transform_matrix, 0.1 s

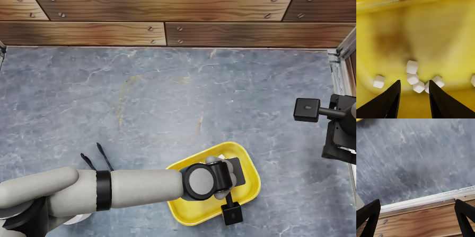R 423 -333 207, -1 0 -100, 96 -27 -1, 89. L 347 -100 56, 10 4 -99, -27 96 1, 34. Camera 254 -24 777, 33 4 -94, 4 -100 -3
right matrix: 0.273 0.962 -0.010 0.423 0.962 -0.273 -0.002 -0.333 -0.005 -0.009 -1.000 0.207; gripper: 0.089
left matrix: -0.959 -0.267 0.098 0.347 -0.265 0.964 0.037 -0.100 -0.104 0.010 -0.995 0.056; gripper: 0.034

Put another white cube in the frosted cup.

right matrix: 0.272 0.962 -0.011 0.423 0.962 -0.272 -0.002 -0.333 -0.005 -0.010 -1.000 0.207
left matrix: -0.962 -0.256 0.098 0.347 -0.254 0.967 0.029 -0.104 -0.102 0.003 -0.995 0.050; gripper: 0.035
